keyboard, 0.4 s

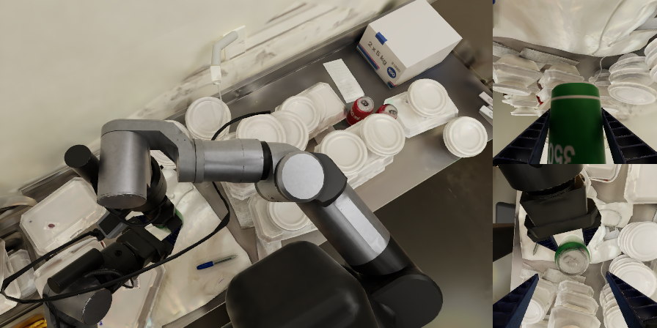R -199 731 148, -11 99 -10, -68 0 73, 93. L -205 858 141, 42 69 59, -82 1 57, 66. Camera 1059, 0 94 33, 100 0 0

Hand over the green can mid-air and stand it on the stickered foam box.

R> d10 r6 w5 e2 L> a5 f1 s4 x12
